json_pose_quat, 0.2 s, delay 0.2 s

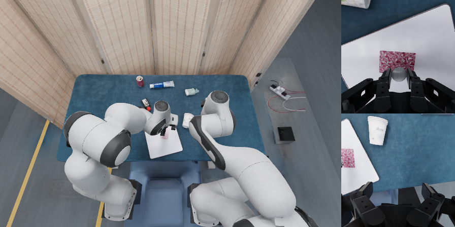R 337 -204 257, 0 0 -100, -11 -99 0, 85. L 379 26 67, -1 -1 -100, -100 3 1, 28. Camera -42 -28 1174, 44 1 -90, 6 -100 2
{"right": {"position": [0.337, -0.204, 0.257], "rotation": [0.000, -0.998, 0.055, -0.001], "gripper": 0.085}, "left": {"position": [0.379, 0.026, 0.067], "rotation": [0.009, 0.696, -0.718, 0.000], "gripper": 0.028}}

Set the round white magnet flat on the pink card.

{"right": {"position": [0.336, -0.204, 0.257], "rotation": [0.000, -0.999, 0.055, -0.001]}, "left": {"position": [0.383, 0.022, 0.039], "rotation": [0.000, 0.702, -0.712, -0.004], "gripper": 0.000}}
